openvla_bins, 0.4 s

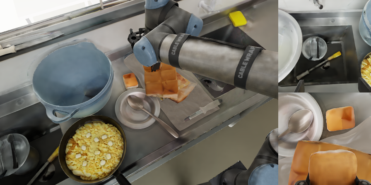R 58 -124 804, 1 53 85, -18 -83 52, 59. L -462 181 318, -21 9 97, 89 -40 23, 88. Camera 798, 0 -52 -86

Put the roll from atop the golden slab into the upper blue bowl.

112 126 117 127 134 141 169 128 128 128 128 128 128 255
